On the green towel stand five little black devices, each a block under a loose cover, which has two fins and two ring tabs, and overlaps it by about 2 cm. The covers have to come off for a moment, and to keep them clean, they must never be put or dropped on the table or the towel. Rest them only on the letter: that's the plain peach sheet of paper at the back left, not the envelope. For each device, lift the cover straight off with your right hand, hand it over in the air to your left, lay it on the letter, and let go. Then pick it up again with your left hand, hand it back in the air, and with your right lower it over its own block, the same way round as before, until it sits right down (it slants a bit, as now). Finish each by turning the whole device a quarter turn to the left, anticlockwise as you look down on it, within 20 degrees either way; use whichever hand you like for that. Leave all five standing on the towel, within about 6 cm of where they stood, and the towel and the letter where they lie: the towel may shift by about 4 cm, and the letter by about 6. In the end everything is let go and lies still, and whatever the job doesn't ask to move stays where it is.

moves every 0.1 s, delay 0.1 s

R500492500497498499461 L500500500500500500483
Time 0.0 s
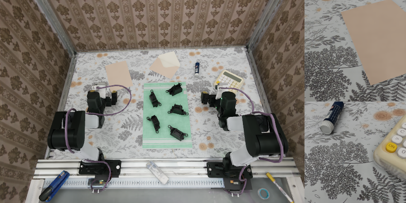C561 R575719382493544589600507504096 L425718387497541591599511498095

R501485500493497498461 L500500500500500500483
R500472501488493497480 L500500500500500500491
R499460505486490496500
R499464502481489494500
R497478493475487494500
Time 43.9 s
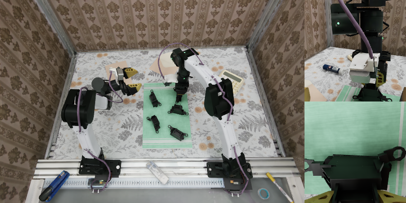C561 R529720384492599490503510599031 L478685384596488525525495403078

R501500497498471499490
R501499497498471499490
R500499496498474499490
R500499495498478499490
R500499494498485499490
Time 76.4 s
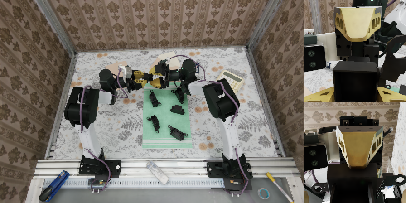C561 R489689386401495488495600496078 L486689386599496515515498401031

L500502500
L501504501498499500490
L500503501
L500502500
hold
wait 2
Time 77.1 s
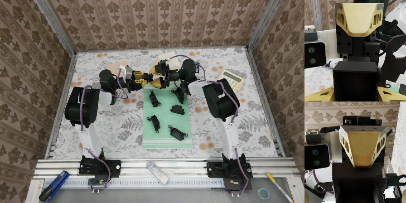C561 R489689386401495488495600496078 L486690386599497515515497401031

hold
R500500500500500500460
R500500500500500500460
R500500500500500500460
R500500500500500500461
R500499500501500501469
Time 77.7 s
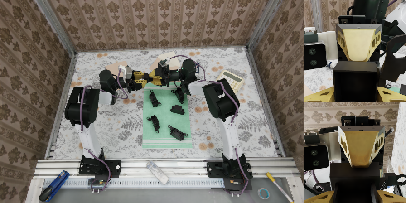C561 R489690386401495488495600495031 L486690386599496516516497401031

R501499500500500501470
R500499500501500501470
L501500500499500500540
L501500500499500500540
L500500500499500500540
L500500501499500500510
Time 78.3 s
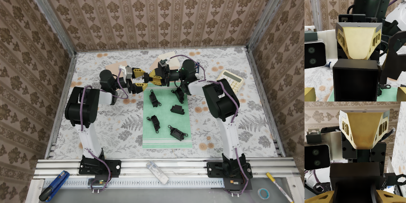C561 R489689386401494487495600497031 L487690386599496515515497401070

R500502500
R500503501
R500503501
R500503501
R500503500 L493499501
R500503500 L486498500
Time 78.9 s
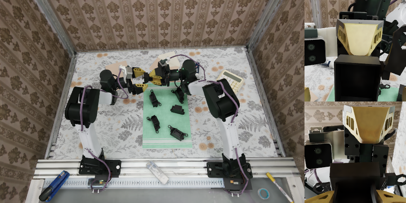C561 R489688386401494487494600497031 L487690386599497515515496401077

R501503500498500497490 L477498499
R501504499498501495490 L469497496
R504505496498503487490 L472496493503501500500
R508501493499505481490 L480494491504503500500
R515496487500506476490 L491492490505504500500
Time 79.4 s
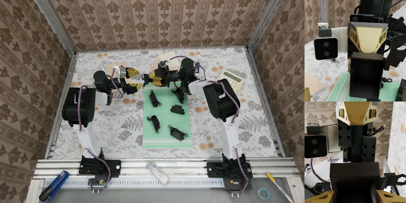C561 R489692386401500488501600493031 L478691387598497520519491402077

R519497484501507473490 L496492491506504500500
R522506481500507471490 L498493492506504500500
R524512479499506469490 L498494493505503500500
R527513476498506468490 L498495493505503501500
R528509475499506469490 L497496494505502501500
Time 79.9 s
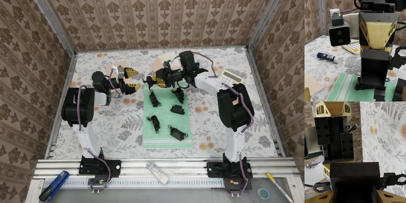C561 R495692382405531497531595492031 L477690386598496518517492402077

R529505474499505469490 L497496495504502501500
R529501475500505470490 L498495497504501500500
R528499474500504470490 L499495498504500500500
R528499473500504471490 L500495499503500500500
R528499473500504471490 L500497499
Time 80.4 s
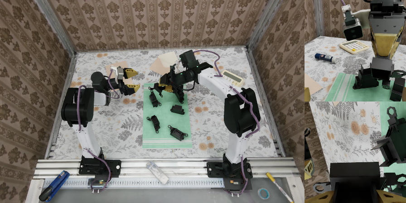C561 R504697376423563504562577485031 L477690385599496516515495401077

R529498474500505471490 L500497500
R530497475500505470490 L500497500
R531496475500506470490 L500497500
R532495475500506470490
R533495475500507470490
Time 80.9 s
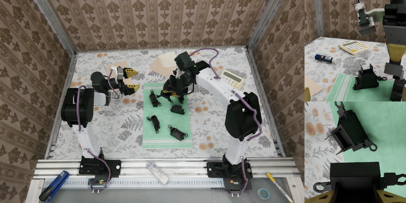C561 R513701369450586506584551481031 L477689385599496516515496401077

R530494479499507474490
R526494483499507478490
R523494486499506481490
R521497486498506482490
R520504486496506479490
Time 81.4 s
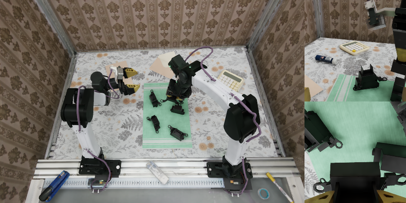C561 R518701365472596509593529477031 L477689385599496515515496401077

R520511485494506476490
R518512487494505480490
R517516488493504482490
R517514489493504485490
R515513490493503486490
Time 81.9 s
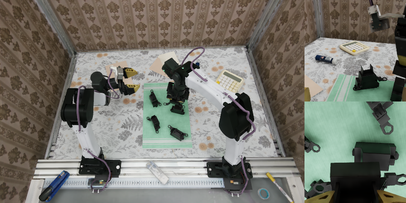C561 R522705362492599508596510473031 L477689385599496515515496401077

R512510490494502488490
R511508490494502490490
R510507491494502491490
R509508491494501492490
R509506491495501492490
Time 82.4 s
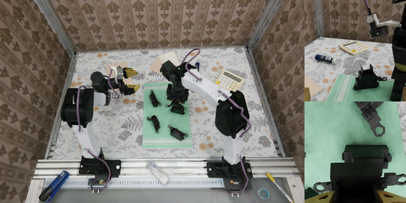C561 R523708362499600504596502471031 L477689385599496516515496401077

R509506491495501492490
R509505491495501493490
R509504490495501493490
R509503490495501493490
R509502490495501494490
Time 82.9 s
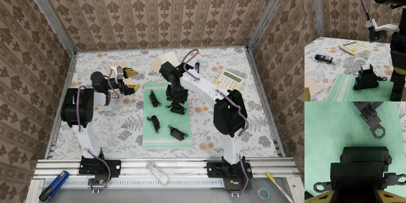C561 R523711362501600503596500470031 L477689385599496516515496401077

R509501490495500494490
R509501490496500494490
R509501490496500494490
R508501491496500494490
R506500493497500496490
R504500496498501497490
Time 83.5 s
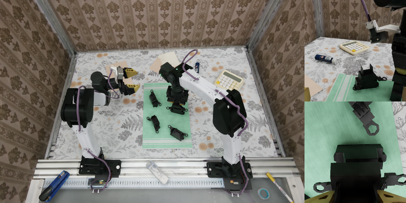C561 R524711361504600500595496471031 L477689385599496516515496401077

R503499497
hold
hold
hold
hold
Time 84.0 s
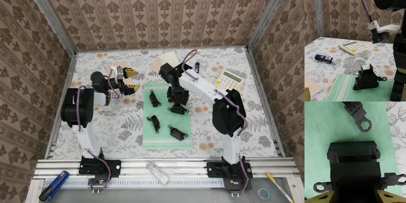C561 R525711360507600499595493470031 L477689385599496516515496401077

R499500501
hold
R499500502
R499500502
R499500502
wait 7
R501503501499500499490
R502507501498501499490
R502510500497501498490
R503512499497500498490
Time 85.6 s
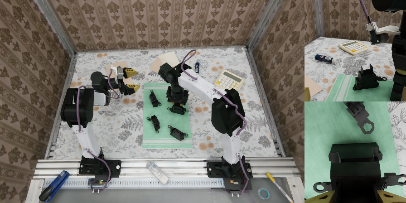C561 R525712360507600499595493470031 L477689385599496516515496401077

R502512499497500498490
R503511499497500498490
R502509499497500498490
R502509499497500498490
R502509499497500498490
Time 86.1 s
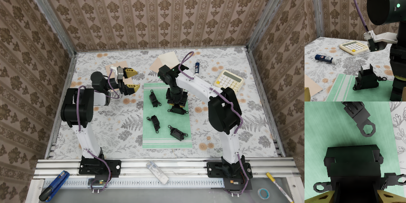C561 R525716360510599495595489470031 L477689385599496516515496401077

R502507499
R503507498
R503506498498500499490
R503505498
R503505498
R502504498
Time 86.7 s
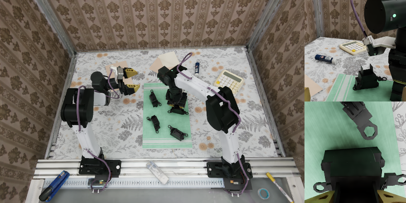C561 R525718360511599493595487470031 L477689385599496516515496401077

R502504498
R502503498
R502503498
R502503498
R502503498
R502503498
R501502499
R501502499
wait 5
R501499498499496500490
R500497497500492500490
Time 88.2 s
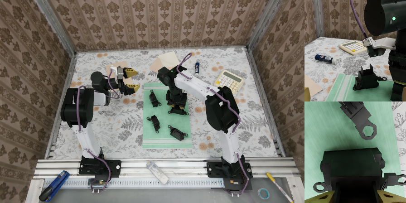C561 R525719360512599492595486471031 L477689385599496516515496401077

R502497496500484500490
R504497494500478500490
R505497493500474500490
R505498494501472501490
R504497495501470501490
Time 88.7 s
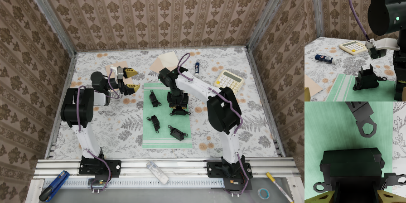C561 R527719358513599492598486489031 L477689385599496516515496401077

R504497496502470501490
R502497497502469501490
R501497498503469502490
R499497499503469502490
R498497500503469502490
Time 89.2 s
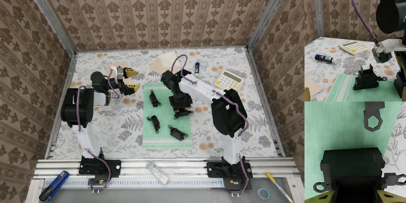C561 R531719356514599495597488522031 L477689385599496516515496401077

R496496502503469502490
R495496502503468502490
R494496503503468503490
R494496502503468503490
R494496503503469503490
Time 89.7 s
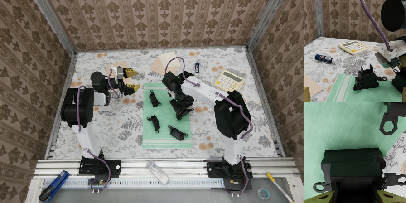C561 R532719355513599499584490553031 L477689385599496516515496401077

R494496504504469503490
R494496504504469503490
R493497504504469504490
R492498504503469504490
R491499504503469504490
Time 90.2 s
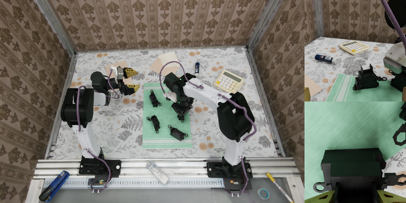C561 R532719355511599503561491578031 L477689385599496516515496401077

R491499504503473505490
R491499504503477504490
R491499503502484504490
R490499502502489504490
R491499502502493504490
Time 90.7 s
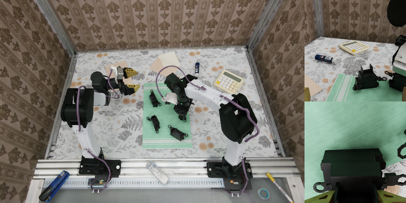C561 R532719356510599506540490591031 L477689385599496516515496401077

R491499501501495504490
R492499501501497504490
R491499501501497504490
R491499501501498504490
R491499501501498504490
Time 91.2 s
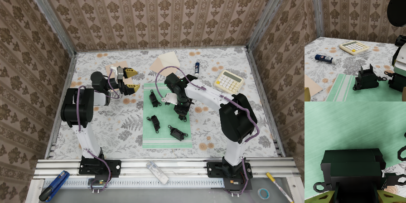C561 R532719356509599507536490593031 L477689385599496516515496401077

R495499501502498504490
R500499500501498504490
R500499500501498504526
R499499500501499504526
R499498500500499503522
R495493505502500504500
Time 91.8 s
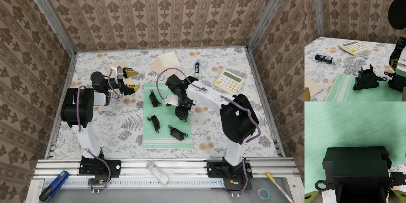C561 R533721354509599506534492594055 L477689385599496516515496401077

R493491507503500504500
R493491507504500504500
R493483508506500506500
R493475509508500507500
R494458508512500510500
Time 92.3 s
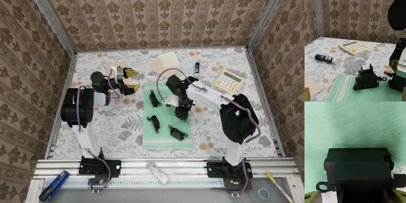C561 R533721355508600506534492594056 L477689385599496516515496401077

R494443508516500512500
R495447506514504511500
R496458505508508509500
R496473501502516508500
R497482495498522508500
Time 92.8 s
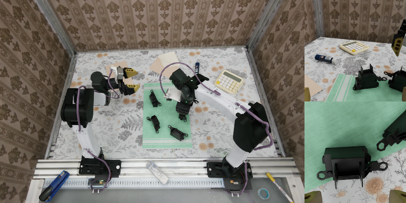C561 R531707357497598519538484591056 L477689385599496516515496401077

R497487488496527508500
R496487484496529509500
R495487481496530510500
R495487479496531510500
R495490474495530510500
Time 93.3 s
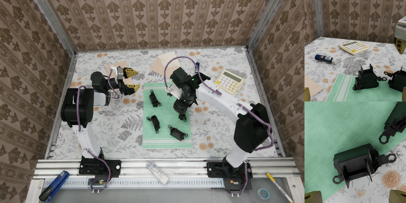C561 R530705355493598516564492576056 L477689385599496516515496401077

R495494472494530509500
R496496472494530509500
R495495474494531509500
R495494474495531509500
R494494476495531510500
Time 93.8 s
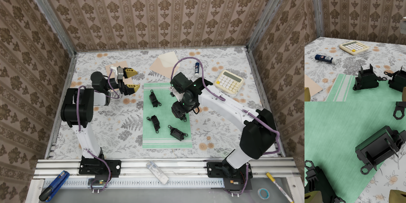C561 R529704347489598513586503550056 L477689385599496516515496401077

R494494476495531510500
R494495478496531510500
R492494479496531510500
R491494480497531510500
R490494482497531511500
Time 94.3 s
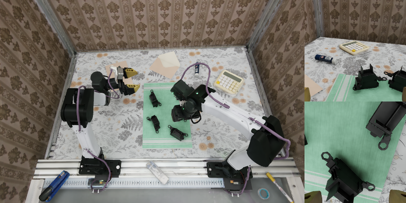C561 R528704337485598511598513517056 L477689385599496516515496401077

R491494483497531511500
R491494484497532511500
R491494484497532511500
R491495485498532511500
R492495487498532511500
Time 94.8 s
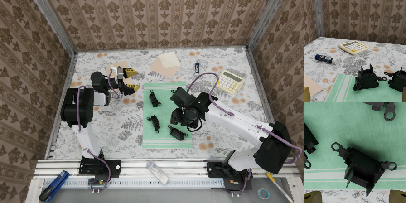C561 R526704330480597512596522483056 L477689385599496516515496401077

R493497490497529510500
R494500494497527508500
R495503497498522505500
R496505497498516503500
R496505499499512501500
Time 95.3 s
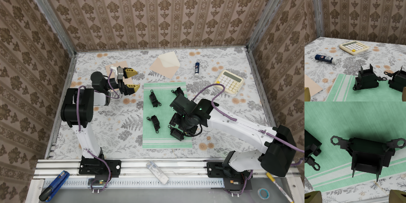C561 R524705326477597512585526454056 L477689385599496516515496401077

R498504500500509500500
R498506501500506499500
R498509501500504497500
R499509501500503497500
R499508501500503497500
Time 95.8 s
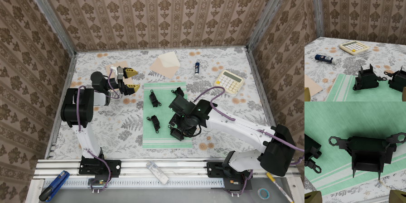C561 R523707325478597511581525447056 L477689385599496516515496401077

R499505501501502498500
R499504501502502499500
R499503501502502499500
R499503501
R500502502
